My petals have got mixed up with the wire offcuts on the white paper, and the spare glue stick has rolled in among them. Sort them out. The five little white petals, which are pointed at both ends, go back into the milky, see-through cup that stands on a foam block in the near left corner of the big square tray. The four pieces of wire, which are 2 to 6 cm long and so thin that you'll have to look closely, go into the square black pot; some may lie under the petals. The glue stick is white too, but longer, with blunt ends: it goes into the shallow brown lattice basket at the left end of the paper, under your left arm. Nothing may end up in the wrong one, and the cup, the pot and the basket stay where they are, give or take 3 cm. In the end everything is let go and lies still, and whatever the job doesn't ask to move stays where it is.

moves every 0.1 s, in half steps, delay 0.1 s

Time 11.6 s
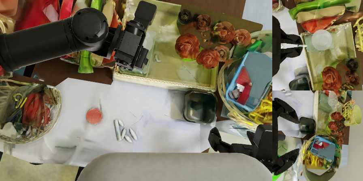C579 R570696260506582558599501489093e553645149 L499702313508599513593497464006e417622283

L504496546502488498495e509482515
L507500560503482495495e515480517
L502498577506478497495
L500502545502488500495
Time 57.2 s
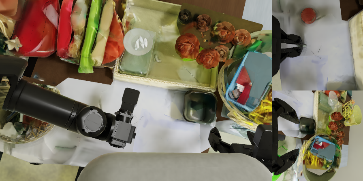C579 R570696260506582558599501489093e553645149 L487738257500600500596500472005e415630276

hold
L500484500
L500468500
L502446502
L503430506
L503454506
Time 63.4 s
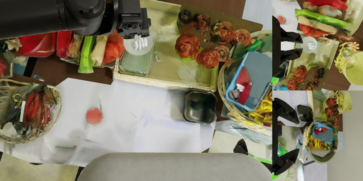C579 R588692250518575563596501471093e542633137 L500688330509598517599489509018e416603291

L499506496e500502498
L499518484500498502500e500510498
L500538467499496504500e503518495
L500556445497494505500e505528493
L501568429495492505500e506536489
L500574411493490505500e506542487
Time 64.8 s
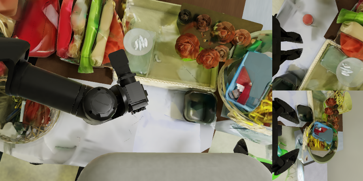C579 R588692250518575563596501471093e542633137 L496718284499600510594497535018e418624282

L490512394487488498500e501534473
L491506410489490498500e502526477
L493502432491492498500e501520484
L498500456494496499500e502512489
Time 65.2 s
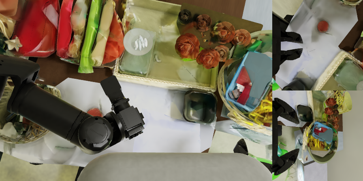C579 R588692250518575563596501471093e542633137 L493721264500600503590499545018e418631277

L502500479e503506495
L504498491
L503498493
L503498495
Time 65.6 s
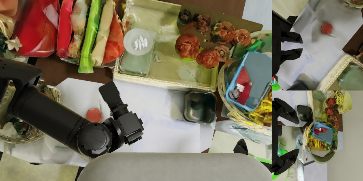C579 R588692250518575563596501471093e542633137 L492721259500600500589500546018e419632275

L503500495
L503500495
hold
hold
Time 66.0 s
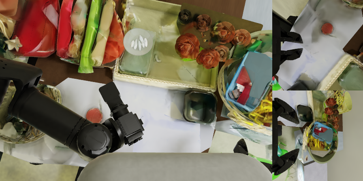C579 R588692250518575563596501471093e542633137 L493721259500600500589500546018e419632275

hold
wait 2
L500518500500500500493
L500538500500502500493
L498548500500500500495
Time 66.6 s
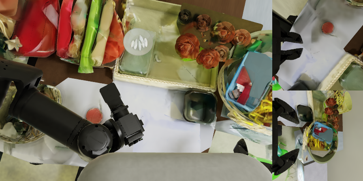C579 R588692250518575563596501471093e542633137 L493723258500600500589500546015e419633275

L498548502
L498548500
L498548502
L498538502
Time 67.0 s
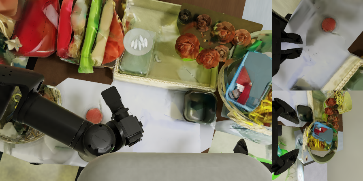C579 R588692250518575563596501471093e542633137 L493732258501600500589499546012e419636272

L498528502
L498518502
L498512502
L501508504
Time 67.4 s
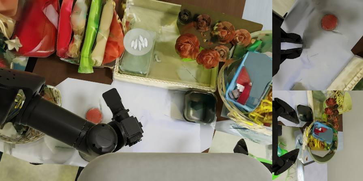C579 R588692250518575563596501471093e542633137 L493738258500600500589500546012e420638271

L501506504
L501504504500500500488
L498502502500500500488
L498502502500500500494
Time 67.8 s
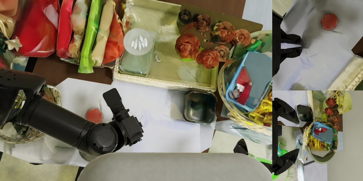C579 R588692250518575563596501471093e542633137 L493739258501600500589500546004e421638271

hold
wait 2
L498484502
L498468502
L502446502
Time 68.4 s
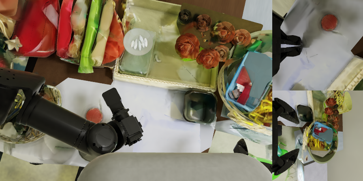C579 R588692250518575563596501471093e542633137 L493737258500600500589500546001e420637271

L502432502
L504454501
L504484501e506490513
Le506494509
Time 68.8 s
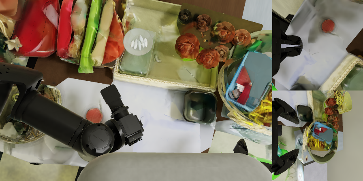C579 R588692250518575563596501471093e542633137 L493728258500600500589500546001e419634274

L502496502
L504496499
L504498499
hold
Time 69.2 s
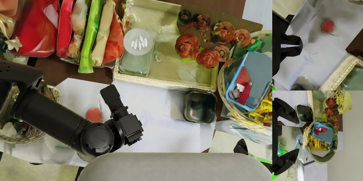C579 R588692250518575563596501471093e542633137 L493728258500600500589500546001e420634275

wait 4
L526488507500498498500
L554476516501496494500
L568470528502494491500
L566472526501492494500
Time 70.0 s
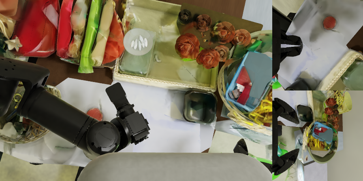C579 R588692250518575563596501471093e542633137 L500724260503600500588497547001e423634276

L566472526501492492500
L566472526501494492500
L564474529501494492500e544494516
L568476528502492491500e548492516
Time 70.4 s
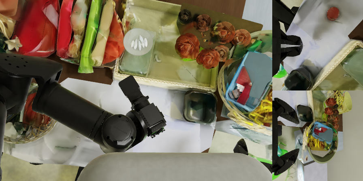C579 R588692250518575563596501471093e542633137 L511720263508600500586494550001e430635277

L569476530503492493500
L570482526501494494500
L571486530501494492500
L568488528501494492500
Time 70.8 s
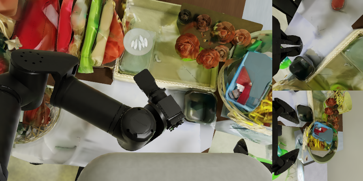C579 R588692250518575563596501471093e542633137 L525715268513599501583489554001e440634279

L568492528501492492500
L570496526501492492500
L570498524501494492500
L570504524501494494500
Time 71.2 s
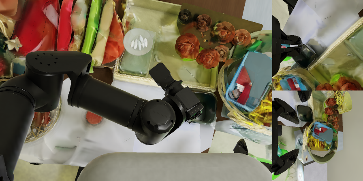C579 R588692250518575563596501471093e542633137 L541713274519598502580483558001e450635278

L568512524499492494500
L563516523499492492500
L539540515499494496500
L518564507
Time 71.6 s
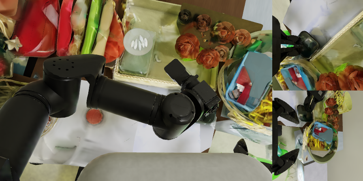C579 R588692250518575563596501471093e542633137 L554716278525597503576479561001e459637275

L507574503
L502562502
L498552500
L496536499500498500514
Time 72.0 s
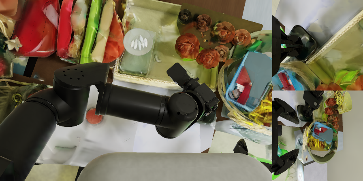C579 R588692250518575563596501471093e542633137 L557727279525597503576479561001e462639271

L494524499500498500511
L496512499500500500508
L496506499
L492484499
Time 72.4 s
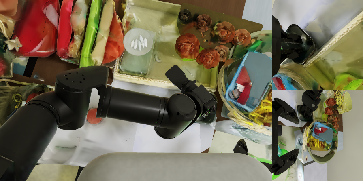C579 R588692250518575563596501471093e542633137 L557731279525597503576478562011e462640270

L487464498
L484442501
L482430501
L480424502500500500505
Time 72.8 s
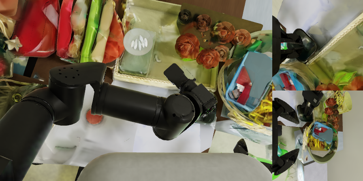C579 R588692250518575563596501471093e542633137 L555725278524597503576479562011e460639272

L480424502500500500505
L482424503
L482424503
L491454506
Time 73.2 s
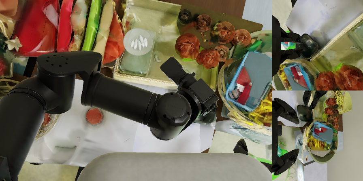C579 R588692250518575563596501471093e542633137 L550710278524597502576480562015e455635277

L497486507
L496502503
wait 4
L468520504499496504500e480504500
L395564505496488513500e434512496
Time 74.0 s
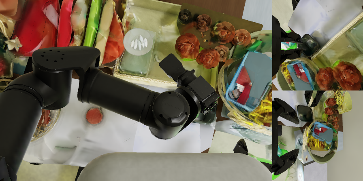C579 R588692250518575563596501471093e542633137 L549704278524597503576479562015e452633279

L308606497495478525500e386518489
L254620477492474534500e362514479
L263598461492478532500e371504473
L335560464494486521500e410498478
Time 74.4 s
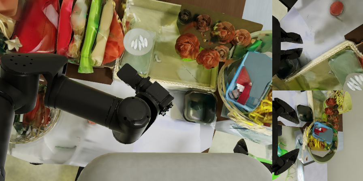C579 R588692250518575563596501471093e542633137 L511723277507600502567494574015e434635277

L431522480496496509500e461498489
L486504492
L502498500
hold
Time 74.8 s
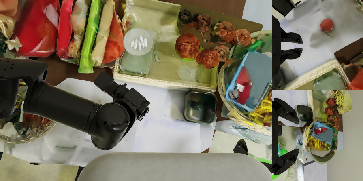C579 R588692250518575563596501471093e542633137 L496728274500600500565500576015e424635275

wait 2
L502514500
L502528500
L500536498
L500536498
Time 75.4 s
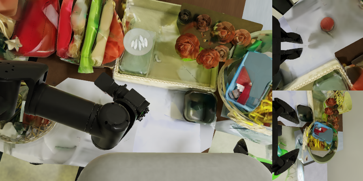C579 R588692250518575563596501471093e542633137 L496731274500600500565500576015e424636274

L500532498
L502526498
L502518500
L502512500
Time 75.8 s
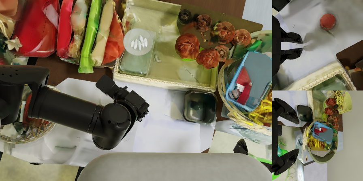C579 R588692250518575563596501471093e542633137 L496737274500600500565500576015e425639272

L502508500
L502506500
L502504500502500500485
L502502500502500500485
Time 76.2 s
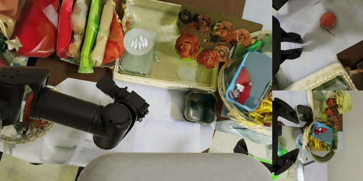C579 R588692250518575563596501471093e542633137 L496739274500600500565500576015e425639271

L502502498500500500491
hold
hold
hold
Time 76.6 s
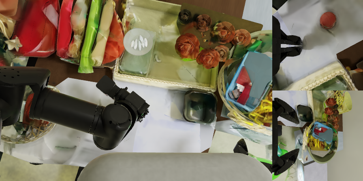C579 R588692250518575563596501471093e542633137 L496739274500600500565500576001e425639271

L500486498
L500470498
L500444502
L499430506
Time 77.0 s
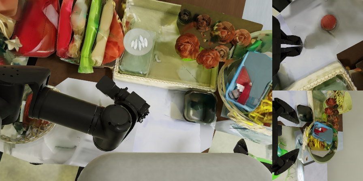C579 R588692250518575563596501471093e542633137 L496735273499600500564501576001e425638272

L501454506
L501484504
hold
hold
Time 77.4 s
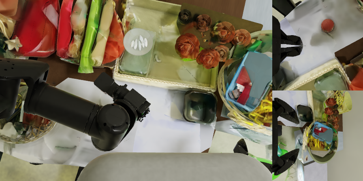C579 R588692250518575563596501471093e542633137 L496728273500600500565500576001e424635275

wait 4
L527486503501512496500
L554472506503524493500
L554472506505522493500
L552474507505522493500
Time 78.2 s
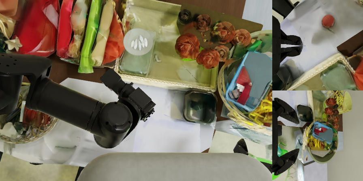C579 R588692250518575563596501471093e542633137 L502724274503600502572497570001e427633278

L558472504503526495500
L552474507503522495500
L552476509505522493500
L558476507505526493500
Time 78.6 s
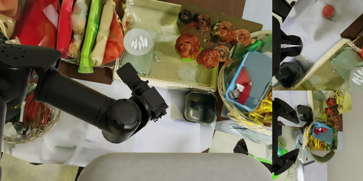C579 R588692250518575563596501471093e542633137 L512719275507600503582492557001e432631281

L552480507503520495500
L554486508503520495500
L565486508505526493500
L557488510505520495500
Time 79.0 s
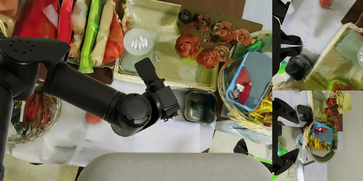C579 R588692250518575563596501471093e542633137 L524715276512599504590488541001e438628284

L556492508505520495500
L566496506505526493500
L554496508503520495500
L555496510503520495500
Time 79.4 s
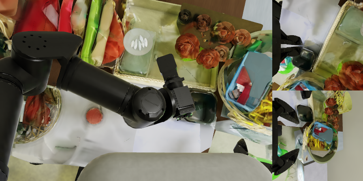C579 R588692250518575563596501471093e542633137 L536714277517599505595483525001e445626286

L569494508505526493500
L559494509505520493500
L554510508503520493500
L560524507503526493500
